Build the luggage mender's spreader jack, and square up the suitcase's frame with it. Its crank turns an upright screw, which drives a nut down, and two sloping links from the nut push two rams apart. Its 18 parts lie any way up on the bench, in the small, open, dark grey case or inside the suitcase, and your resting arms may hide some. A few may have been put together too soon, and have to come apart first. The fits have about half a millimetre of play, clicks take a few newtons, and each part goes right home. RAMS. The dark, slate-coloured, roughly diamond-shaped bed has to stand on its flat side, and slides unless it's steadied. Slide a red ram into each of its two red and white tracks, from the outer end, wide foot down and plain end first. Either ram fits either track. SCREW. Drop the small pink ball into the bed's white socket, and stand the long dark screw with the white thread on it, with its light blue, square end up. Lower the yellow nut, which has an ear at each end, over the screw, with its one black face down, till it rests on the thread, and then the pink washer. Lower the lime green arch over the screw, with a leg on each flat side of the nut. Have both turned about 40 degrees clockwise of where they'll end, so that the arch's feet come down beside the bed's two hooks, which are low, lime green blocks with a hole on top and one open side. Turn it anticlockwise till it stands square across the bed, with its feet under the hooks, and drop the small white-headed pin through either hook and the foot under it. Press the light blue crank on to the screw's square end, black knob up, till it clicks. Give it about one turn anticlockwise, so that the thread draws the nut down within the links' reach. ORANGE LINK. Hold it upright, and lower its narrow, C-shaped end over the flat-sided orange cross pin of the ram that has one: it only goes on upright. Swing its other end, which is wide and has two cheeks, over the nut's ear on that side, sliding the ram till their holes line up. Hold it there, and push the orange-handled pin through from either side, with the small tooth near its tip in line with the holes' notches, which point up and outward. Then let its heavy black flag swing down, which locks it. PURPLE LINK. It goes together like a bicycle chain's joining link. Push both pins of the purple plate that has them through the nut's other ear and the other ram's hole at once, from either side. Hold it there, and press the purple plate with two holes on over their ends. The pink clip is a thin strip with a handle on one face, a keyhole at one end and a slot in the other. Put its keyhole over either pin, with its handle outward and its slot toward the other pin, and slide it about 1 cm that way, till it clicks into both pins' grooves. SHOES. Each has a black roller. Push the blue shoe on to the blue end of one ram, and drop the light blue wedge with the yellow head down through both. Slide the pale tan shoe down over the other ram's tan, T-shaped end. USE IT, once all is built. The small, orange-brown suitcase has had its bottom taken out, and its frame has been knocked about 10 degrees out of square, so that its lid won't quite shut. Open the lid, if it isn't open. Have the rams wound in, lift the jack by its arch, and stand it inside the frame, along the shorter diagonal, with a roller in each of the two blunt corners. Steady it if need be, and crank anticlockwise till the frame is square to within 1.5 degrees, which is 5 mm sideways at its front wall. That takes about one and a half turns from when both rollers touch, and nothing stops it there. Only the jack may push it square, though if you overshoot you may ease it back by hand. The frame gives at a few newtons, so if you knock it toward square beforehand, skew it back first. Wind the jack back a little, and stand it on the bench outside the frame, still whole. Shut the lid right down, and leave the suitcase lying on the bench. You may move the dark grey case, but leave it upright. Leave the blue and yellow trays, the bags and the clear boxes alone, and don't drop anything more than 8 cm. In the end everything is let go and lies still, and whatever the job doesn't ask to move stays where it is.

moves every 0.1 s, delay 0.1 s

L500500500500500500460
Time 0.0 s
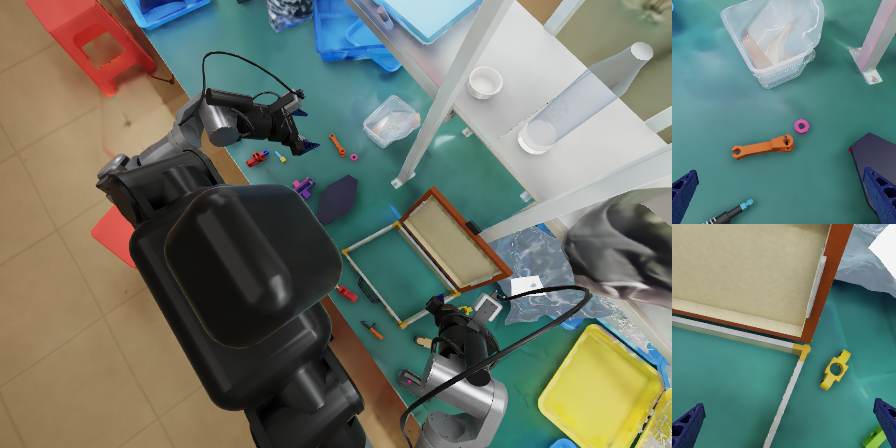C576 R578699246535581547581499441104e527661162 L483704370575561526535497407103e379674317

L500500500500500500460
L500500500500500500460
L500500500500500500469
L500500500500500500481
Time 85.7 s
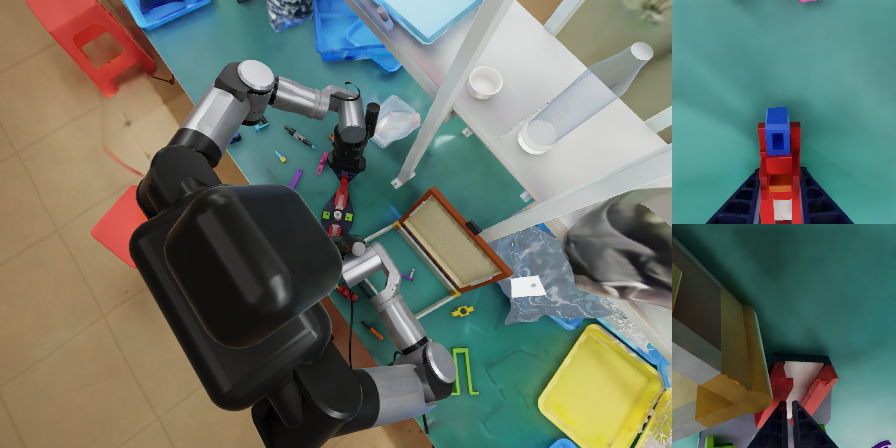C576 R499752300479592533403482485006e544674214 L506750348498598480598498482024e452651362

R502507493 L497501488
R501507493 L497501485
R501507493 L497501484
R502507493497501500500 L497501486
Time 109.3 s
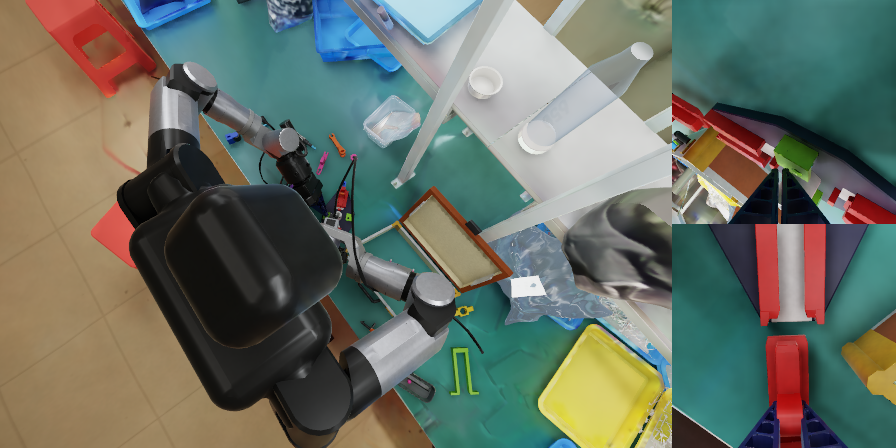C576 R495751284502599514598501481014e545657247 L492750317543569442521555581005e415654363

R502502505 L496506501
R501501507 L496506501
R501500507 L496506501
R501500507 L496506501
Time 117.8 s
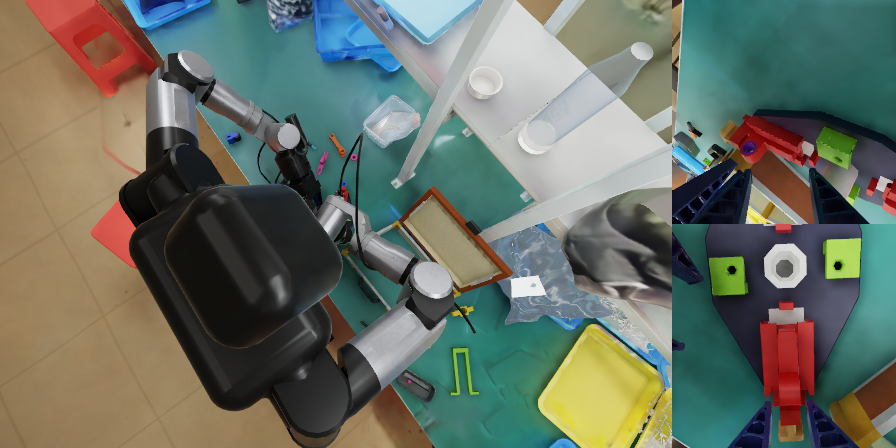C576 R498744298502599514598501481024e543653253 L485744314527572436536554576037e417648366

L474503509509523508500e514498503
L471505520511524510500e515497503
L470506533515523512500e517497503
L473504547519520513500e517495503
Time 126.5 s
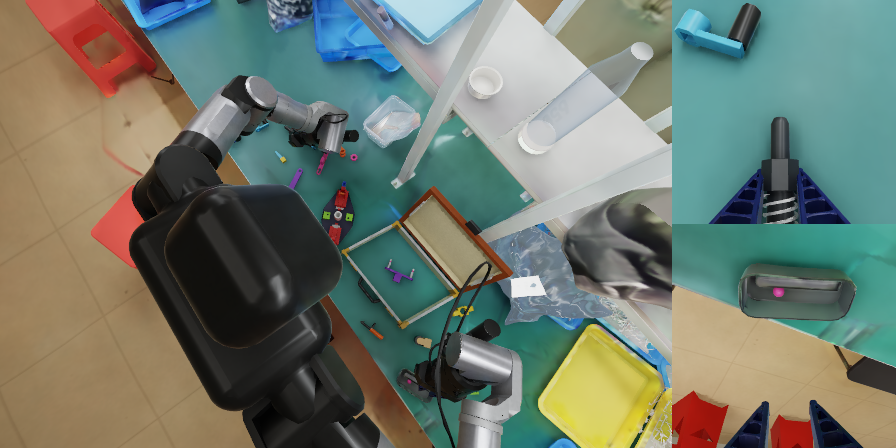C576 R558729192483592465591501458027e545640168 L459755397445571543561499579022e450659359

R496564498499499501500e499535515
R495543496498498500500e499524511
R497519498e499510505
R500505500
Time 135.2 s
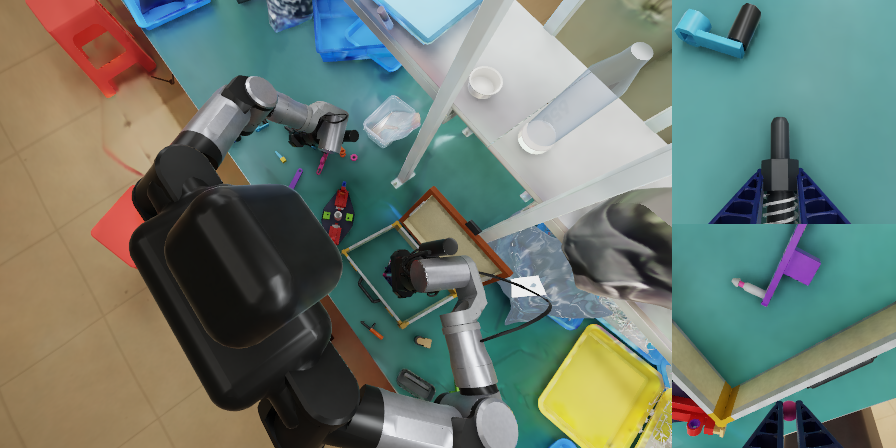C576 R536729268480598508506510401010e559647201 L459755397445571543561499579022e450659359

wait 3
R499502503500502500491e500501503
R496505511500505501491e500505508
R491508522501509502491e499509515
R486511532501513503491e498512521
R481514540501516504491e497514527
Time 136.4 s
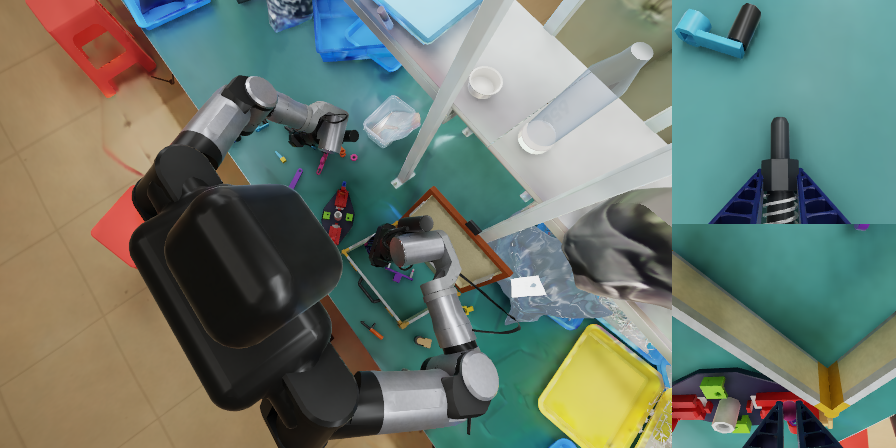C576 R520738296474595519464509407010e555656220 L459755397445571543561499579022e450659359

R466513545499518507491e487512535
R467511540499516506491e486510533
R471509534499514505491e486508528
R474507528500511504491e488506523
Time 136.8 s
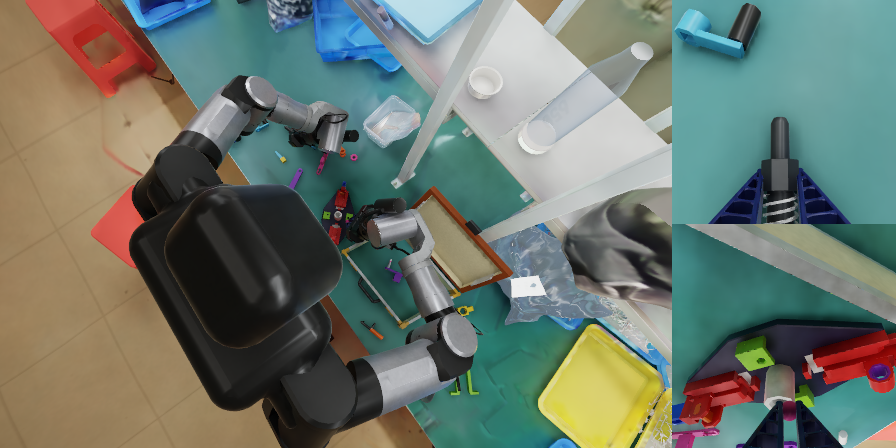C576 R506742313470592525441503419010e550660232 L459755397445571543561499579022e450659359

R481505520500508503491e490504517
R489503511500505502491e494502510
R497502505e498500504
hold
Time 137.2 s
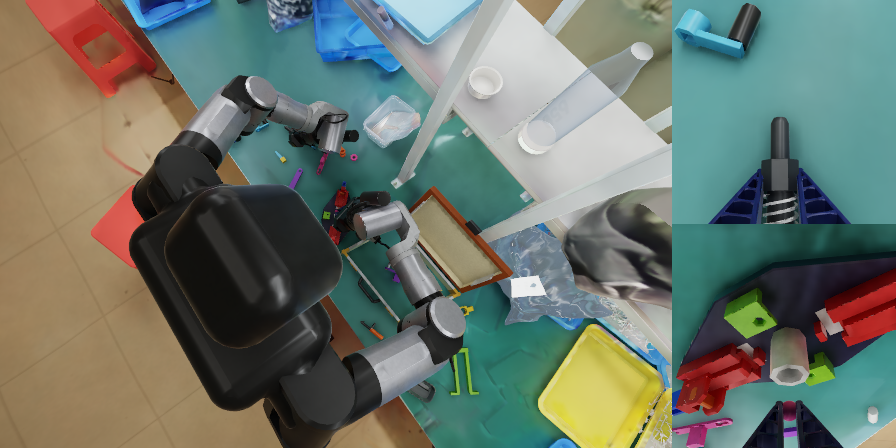C576 R500744319470591528435501424010e547662238 L459755397445571543561499579022e450659359

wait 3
R501502499
R501503498
R502504498
R502504498
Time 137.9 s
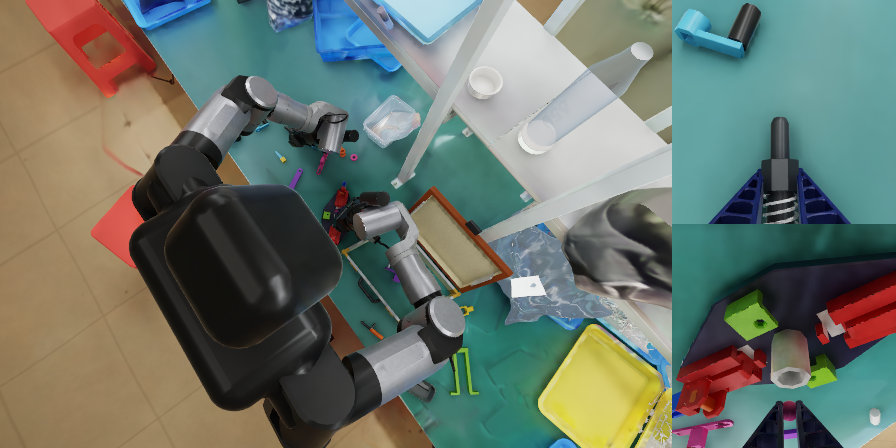C576 R501744319470591528435501424010e547662238 L459755397445571543561499579022e450659359

R502503498
R501503498
R502504498
R503504497
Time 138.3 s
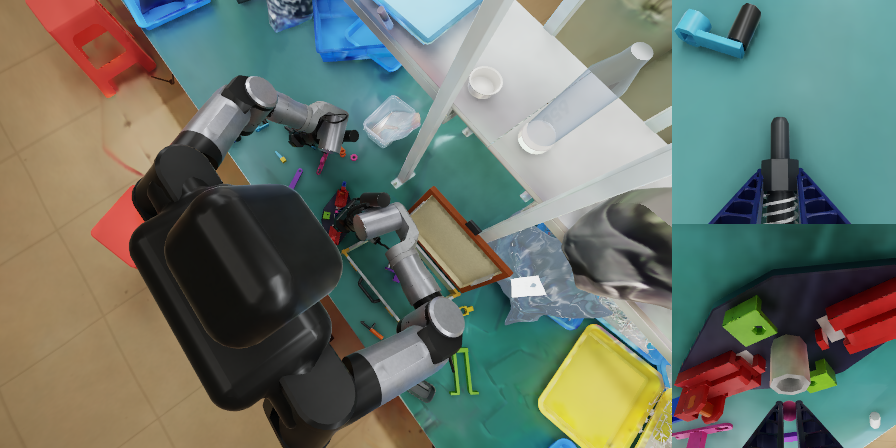C576 R501745318470591528435501424010e547662237 L459755397445571543561499579022e450659359

R503504497
R502503498
R501502498
R501501499
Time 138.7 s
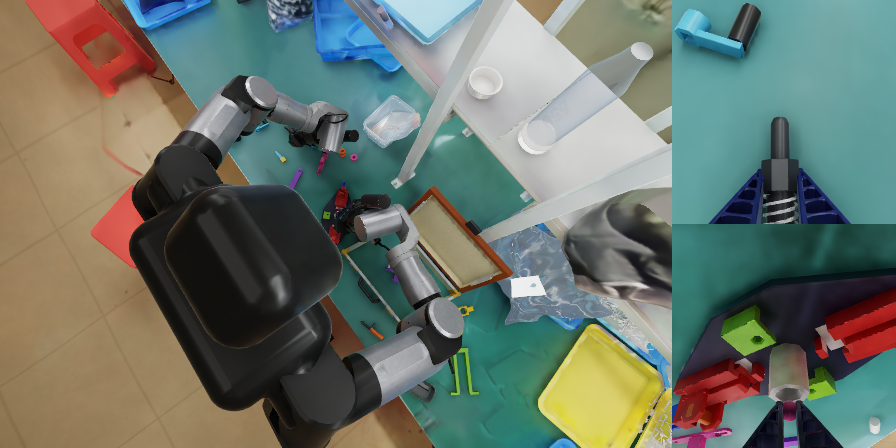C576 R501746318470591528435501424010e547663237 L459755397445571543561499579022e450659359

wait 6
R500500500500500500514
R500500500500500500512
R500500500500500500509
hold
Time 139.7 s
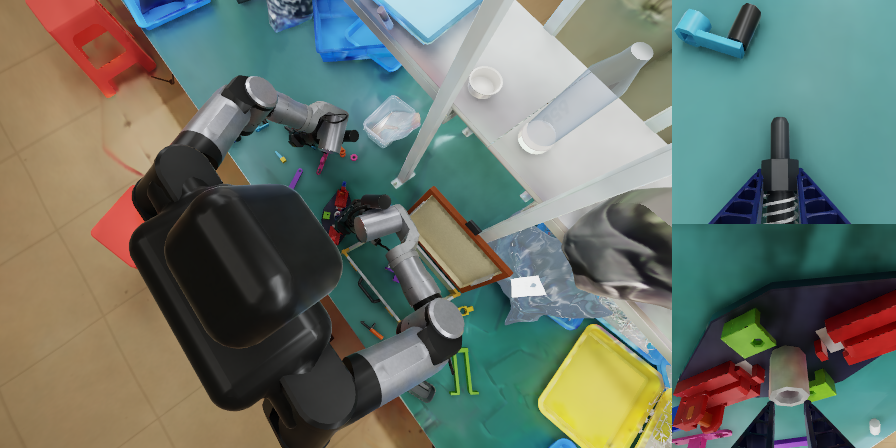C576 R501747317470591528435501424021e547663237 L459755397445571543561499579022e450659359

hold
hold
R501494499
R502489498
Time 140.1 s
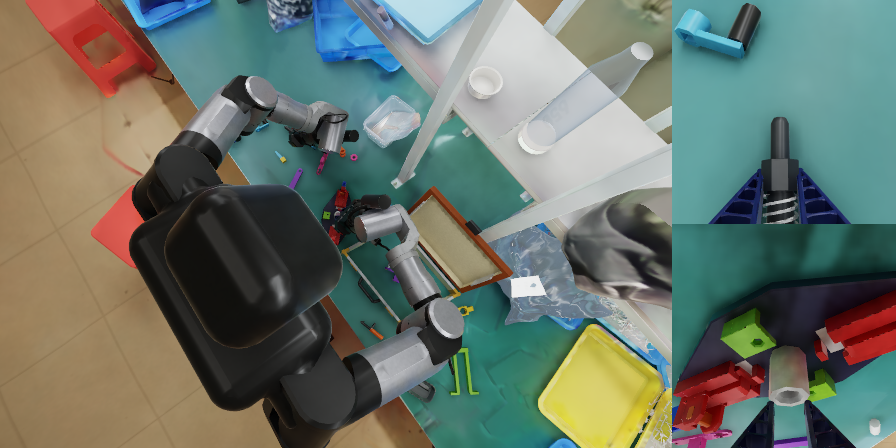C576 R501746317470591528435501424021e548662237 L459755397445571543561499579022e450659359

R502488499
R502486500500500500540
R502485499500500500540
R502486500500500500540
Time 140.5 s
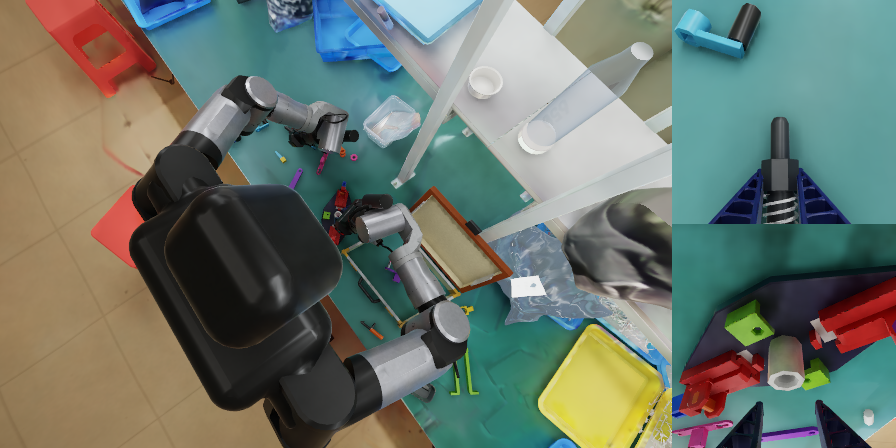C576 R502741316470591528435501424053e549660236 L459755397445571543561499579022e450659359

R500493500500500500535
R500497501500500500523
R500498501500500500509
hold
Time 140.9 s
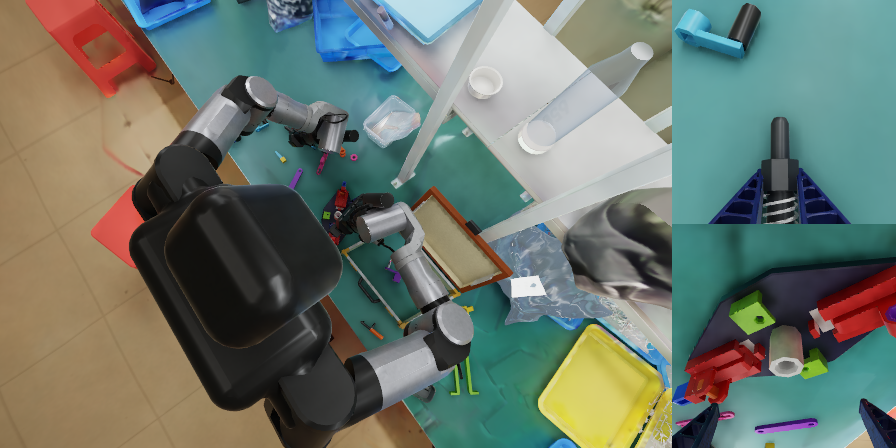C576 R502740316470591527435501424088e550659235 L459755397445571543561499579022e450659359

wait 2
R505499499500501501500e501500497
R519500492499503501500e505500487
R540501482498507501500e509500473
R556500471497510502500e512498461
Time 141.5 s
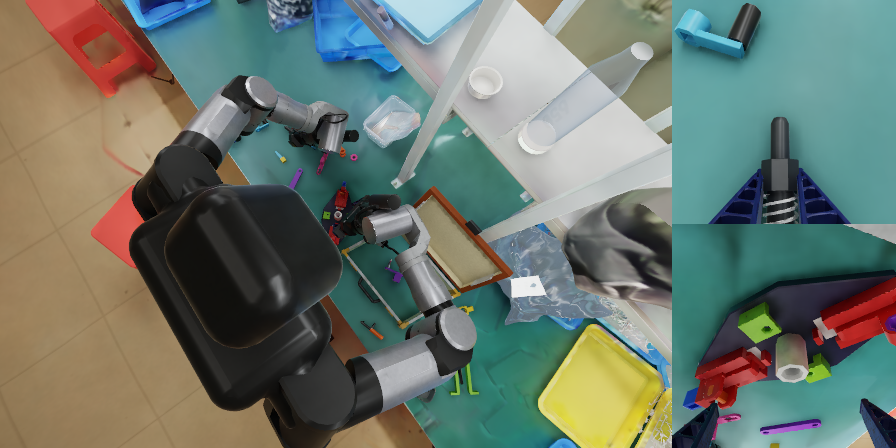C576 R510739313470591527432500427088e552658229 L459755397445571543561499579022e450659359

R567498459496511502500e513495451
R574495447496512502500e511491443
R578491436496512501500e507486438
R576487427496512500500e503480436
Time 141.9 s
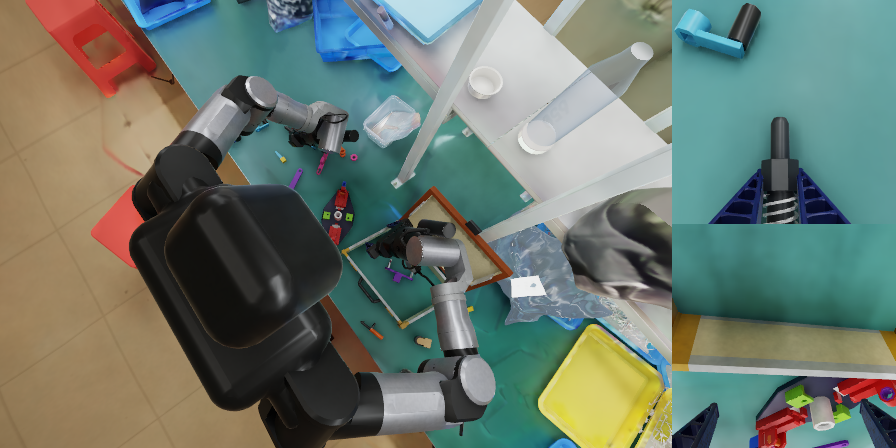C576 R540737292472592527421494438088e556654208 L459755397445571543561499579022e450659359

R570482423497510498500e498475438
R562477422497508497500e494471443
R552473426497506497500e491468451
R542471434497505496500e490468460
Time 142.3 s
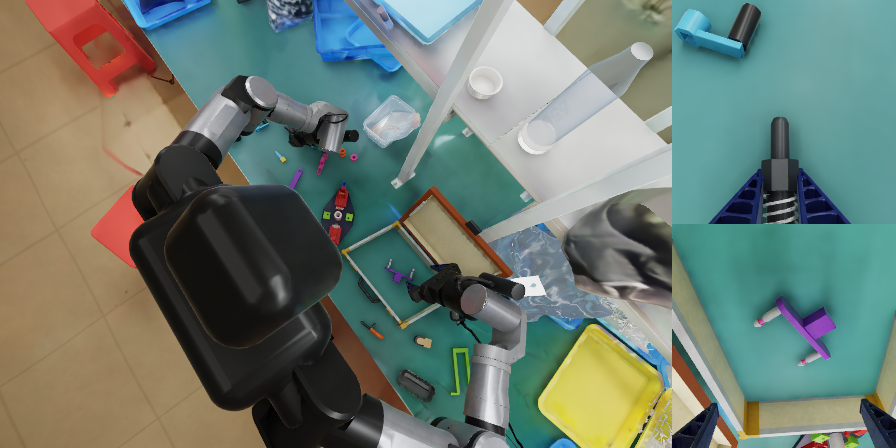C576 R566728260478594526415494448088e555644186 L459755397445571543561499579022e450659359

R532473445497503496500e490472469
R520478460498501497500e492478479
R511487477e495486488
R504495491e498495495
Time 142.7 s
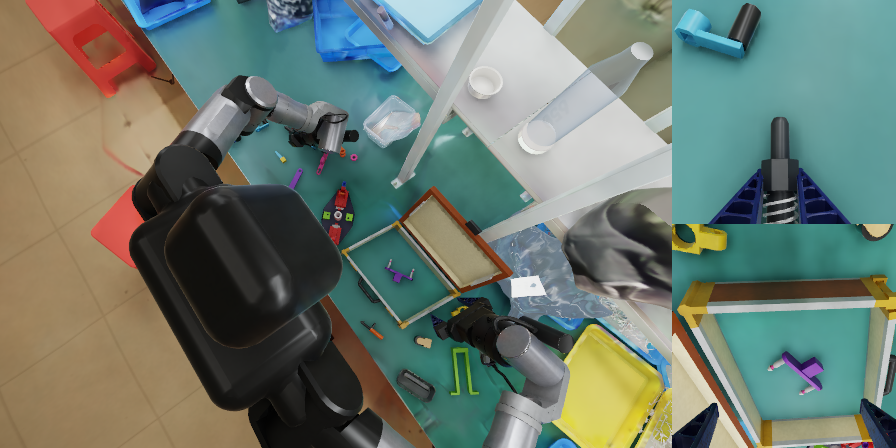C576 R575719243483596523413497450088e552635175 L459755397445571543561499579022e450659359

hold
hold
hold
hold
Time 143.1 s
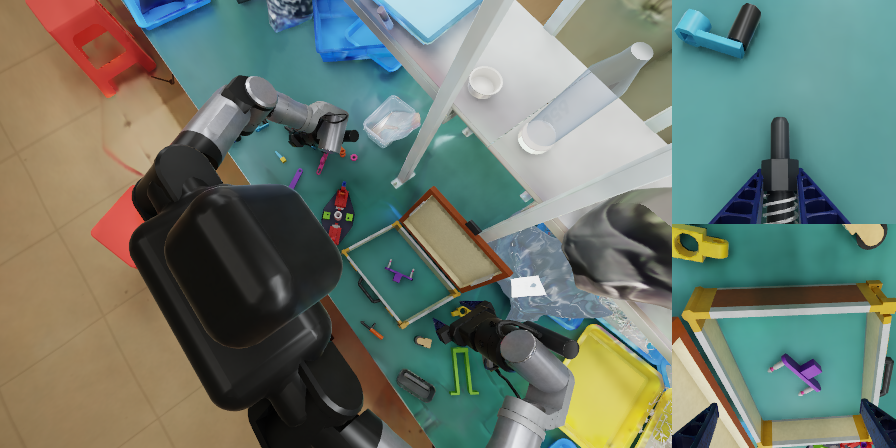C576 R575719242483596523413496451088e552634175 L459755397445571543561499579022e450659359

R503504500500501499500e501502501
R512511502500504499500e503507506
R522521504501507500500e505514512
R531531504500509499500e507519518
R535538501499510498500e508521523
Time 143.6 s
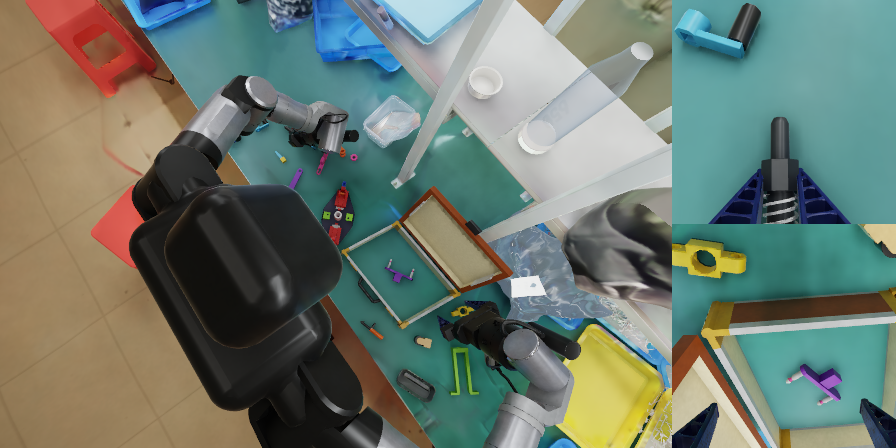C576 R584726244486596525409498458088e553638179 L459755397445571543561499579022e450659359

R535540498498510498500e508520525
R533539494496509497500e507519526
R529534494496507497500e505516525
R522526494496505497500e504512521
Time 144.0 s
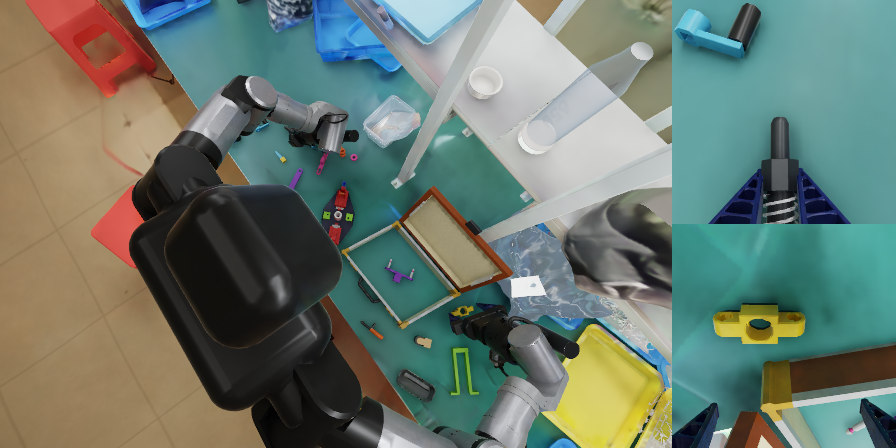C576 R597742242493597523405500469088e556646188 L459755397445571543561499579022e450659359

R514516495497504498500e502507512
R506506498e501503505
R502501500
hold
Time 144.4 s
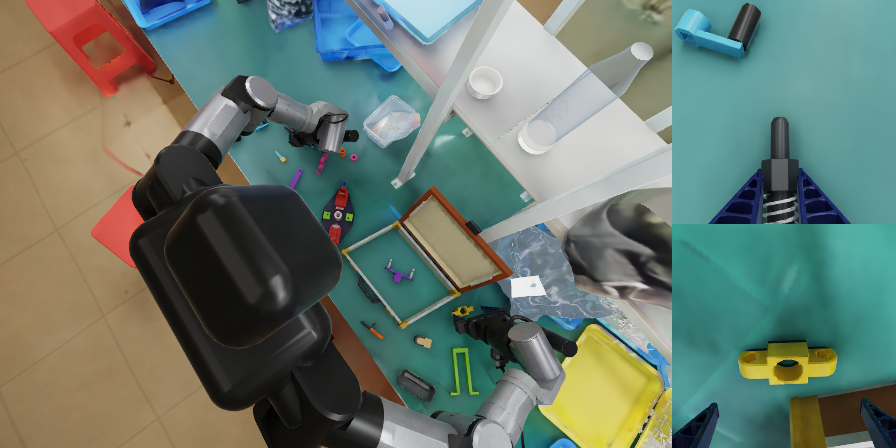C576 R600745241495598520404501472088e556648192 L459755397445571543561499579022e450659359

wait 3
R500505500
R500509500
R499510499
R499510498
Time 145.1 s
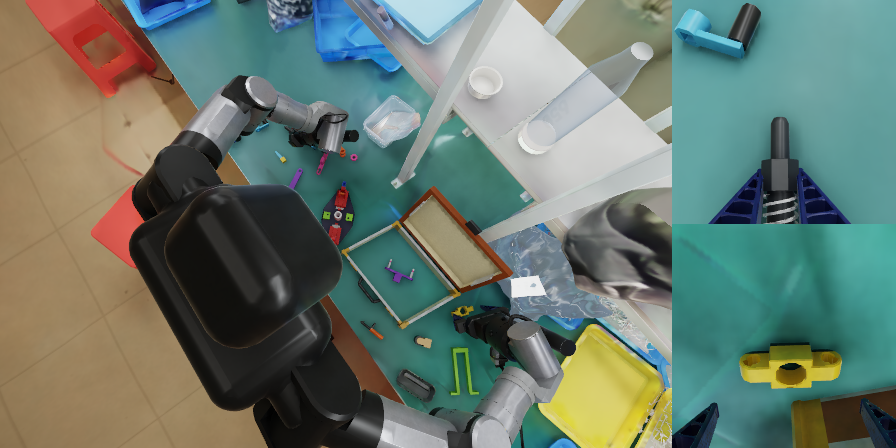C576 R600748241495598521404501472088e556650193 L459755397445571543561499579022e450659359

R500509498
R500508499
R500507499
R499507499
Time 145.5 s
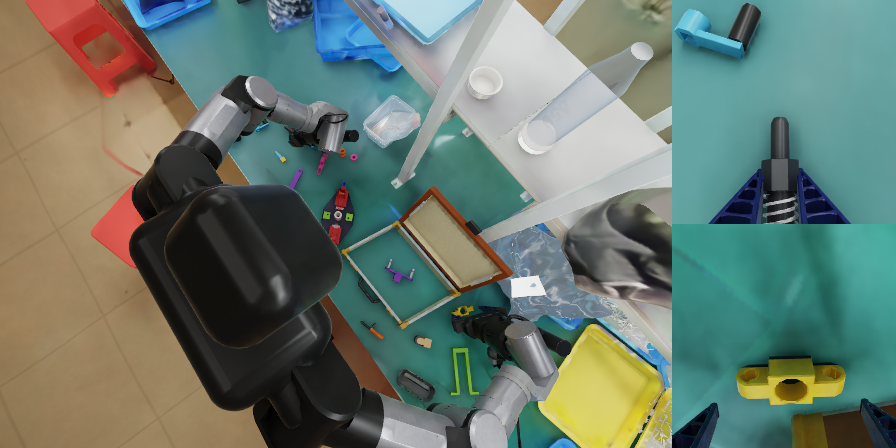C576 R600751241495598520404501472088e556651195 L459755397445571543561499579022e450659359

R499506499
R499505499
R500504500
R500504500
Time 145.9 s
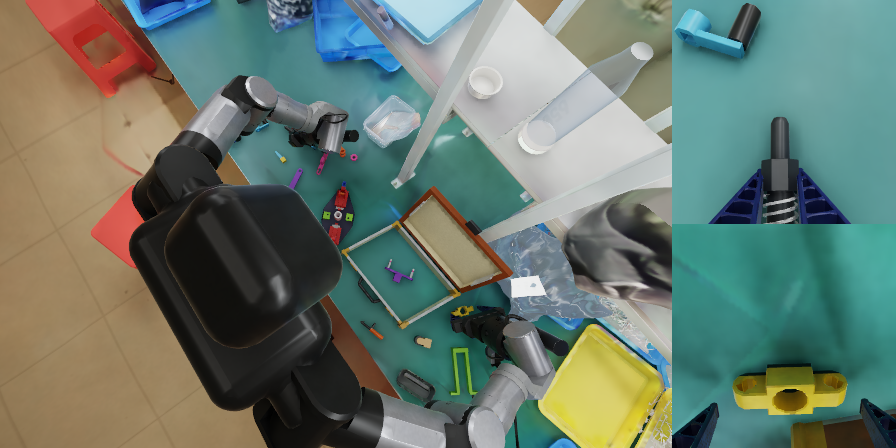C576 R600753241495598520404501472088e556653196 L459755397445571543561499579022e450659359

R500505500
R500504500
R500504500
R500504500
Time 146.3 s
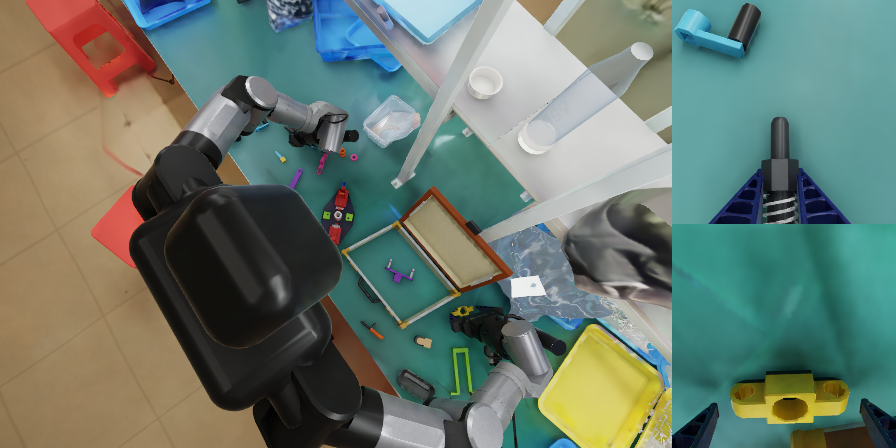C576 R600754241495598520404501472088e555654197 L459755397445571543561499579022e450659359

R500505500
R500505500
R500504500
R500504500
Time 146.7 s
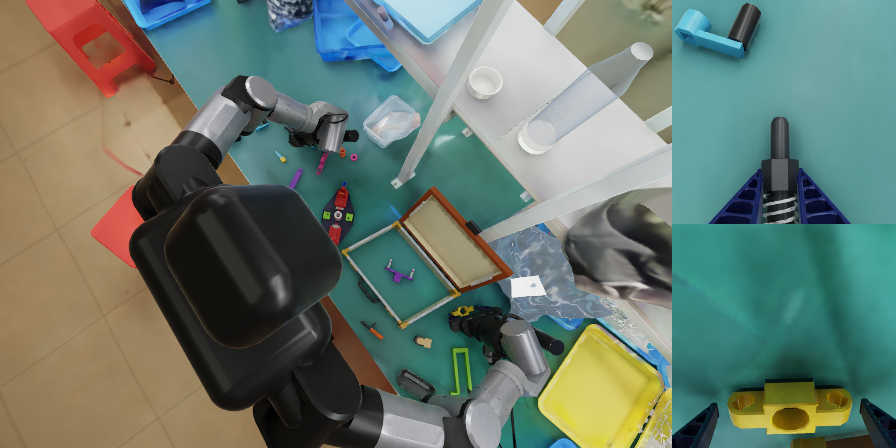C576 R600756241495598520404501472088e555655198 L459755397445571543561499579022e450659359

R500503500
R500501500500499500460
R500500500500499500460
R500500501500500500460
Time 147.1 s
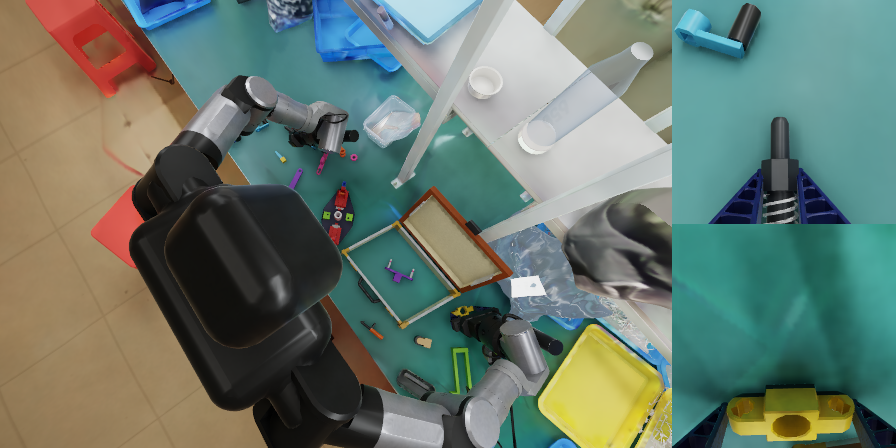C576 R600757241495598520404501471072e555655198 L459755397445571543561499579022e450659359

R499500501500500500460
R499500500500500500460
R500500500500500500460
hold
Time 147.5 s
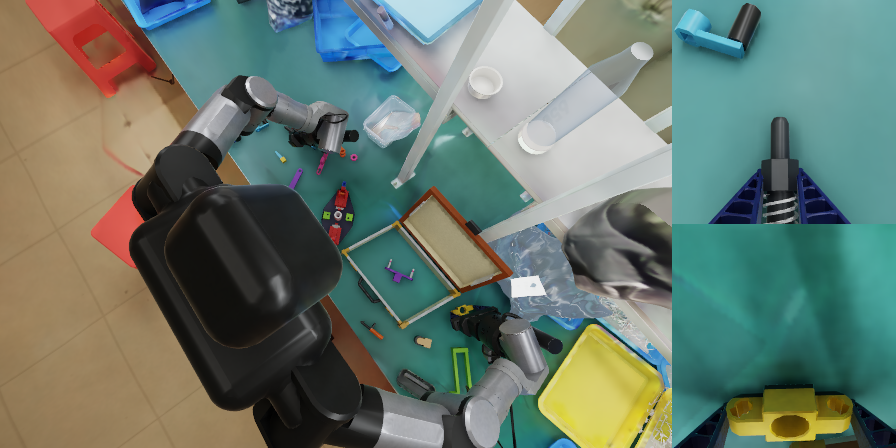C576 R600757242495598520404501471072e555655198 L459755397445571543561499579022e450659359

hold
hold
hold
L500488500
L500475500
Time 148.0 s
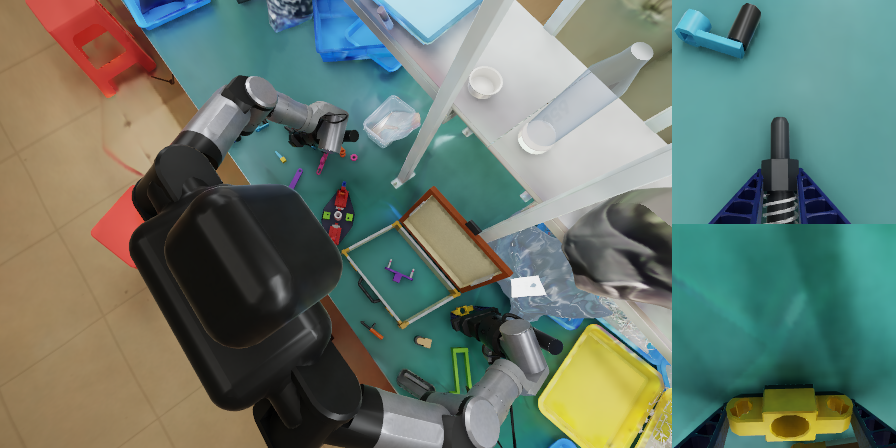C576 R600757241495598520404501471072e555655198 L458754397444571543561500579022e449658360

L502481501
L503495499
hold
hold
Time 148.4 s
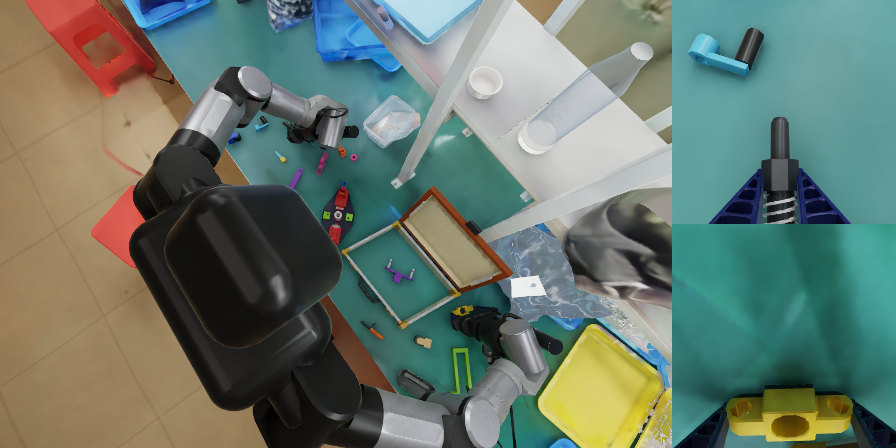C576 R600757241495598520404501471072e555655198 L459749397444571543561499579022e446654362

hold
L502502492497500499490e499500501
L505507471487499496490e491497504
L511507446475498491490e480493508
L520498427467499486490e471489511
L530481418464502481490e466484511
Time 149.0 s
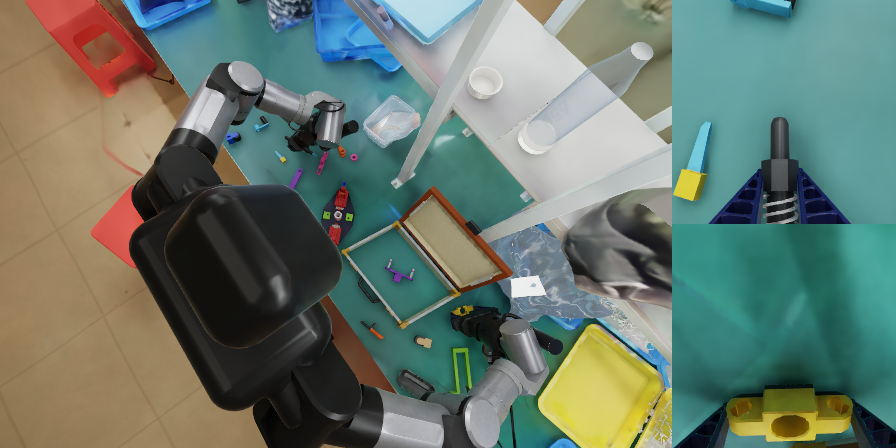C576 R600757241495598520404501471072e555655198 L463750377453587516560518578022e440652364

L534463418465506479490e464481510
L532449426469508479490e466480508
L525445437475510480490e470481505
L516452453482509484490e476484503
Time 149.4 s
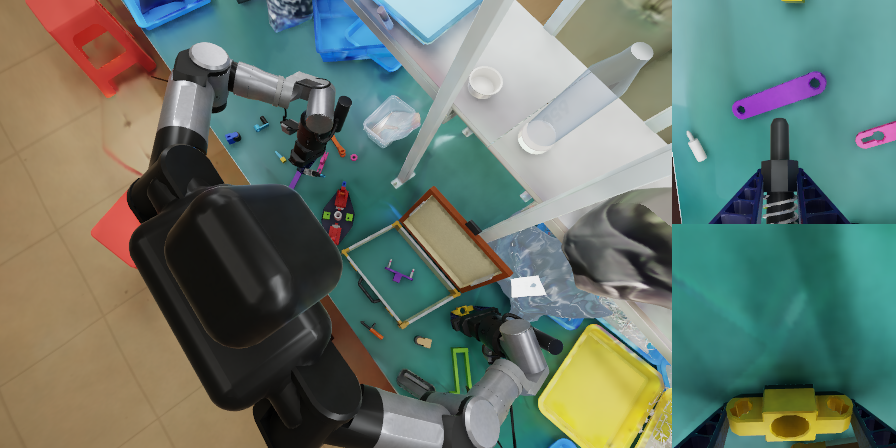C576 R600757241495598520404501471072e555655198 L475732346479595477575531559022e428645368

L508469472490506491490e486490502
L503487490497503496490e495496501
L500497498
hold
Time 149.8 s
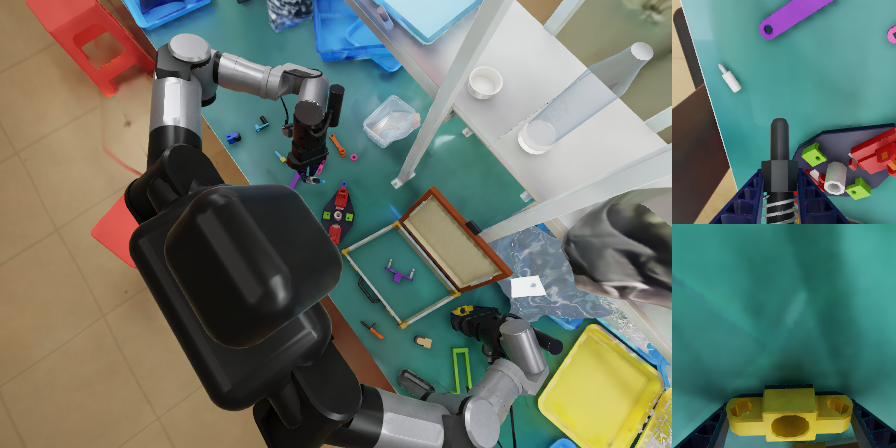C576 R600757241495598520404501471072e555655198 L477724339486594469580529552022e423642368

hold
hold
L503502496498500498490e500502500
L511508484492502494490e499508498
L520513470486503489490e499515497
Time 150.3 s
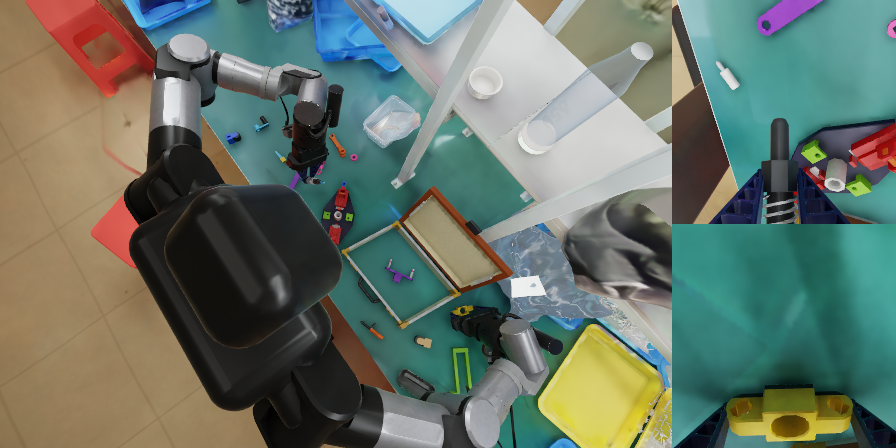C576 R600757241495598520404501471072e555655198 L479725336489593465583528549022e423644368

L527517462482502484490e497520495
L532518461482500480490e494523493
L534518467484497479490e493524491
L534517474487495479490e493524490
